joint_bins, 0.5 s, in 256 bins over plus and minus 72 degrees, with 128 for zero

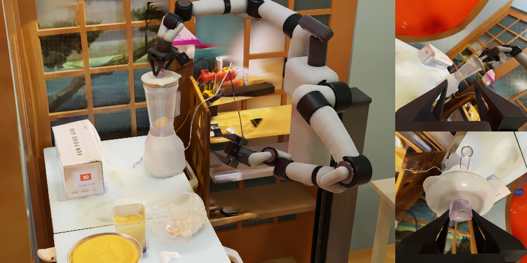R joints -93 73 -73 -89 -9 -32 -80, 420 -369 414, 15 -19 -97, 77 63 0, 42. L joints -6 68 -70 -141 67 -34 -8, 314 -24 273, 67 -72 17, -52 -29 80, 54. Camera 890 1701 1203, -26 -86 -44, -96 28 0

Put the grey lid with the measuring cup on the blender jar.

129 128 127 127 126 129 130 0 128 128 128 128 128 128 128 155
